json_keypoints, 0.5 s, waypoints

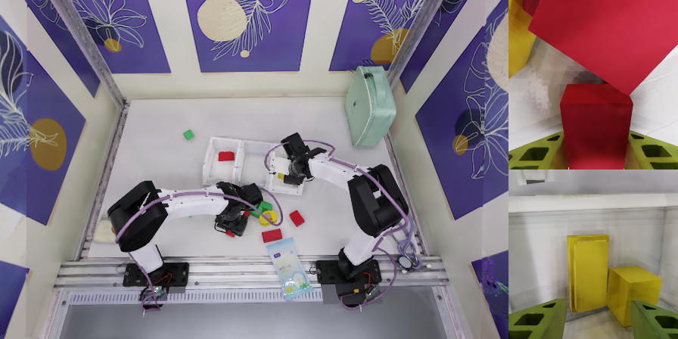R 346 -146 46, 39 10 -92, 91 -17 37, 41. L 144 65 18, -1 1 -100, -43 -90 -1, 31. Camera -164 -11 946, 50 0 -86, -1 -100 -1
{"right": {"points": [299.5, -157.5, 155.8, 318.4, -140.6, 34.6, 373.7, -151.2, 57.0]}, "left": {"points": [145.5, 64.1, 137.8, 133.5, 42.4, 17.6, 155.2, 88.5, 17.9]}}

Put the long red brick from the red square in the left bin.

{"right": {"points": [268.6, -185.1, 264.5, 270.9, -166.8, 142.1, 327.7, -182.3, 155.8]}, "left": {"points": [190.6, 78.1, 225.5, 188.2, 66.5, 104.6, 214.7, 94.1, 107.5]}}
